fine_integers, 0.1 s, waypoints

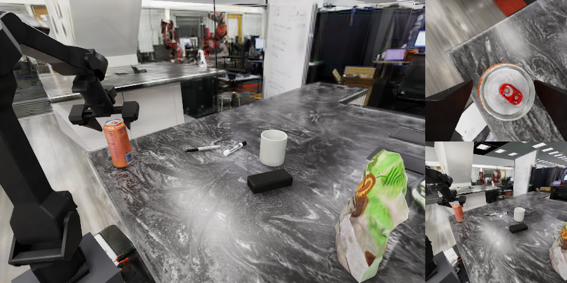R 267 278 136, 34 35 -87, 72 -69 0, 85. Camera 10 -374 388, 66 60 -45, 66 -75 -4
26704,27818,13647,-26301,-11224,-6950,8529

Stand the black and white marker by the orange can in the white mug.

26699,27816,15212,-26344,-11239,-6823,8600
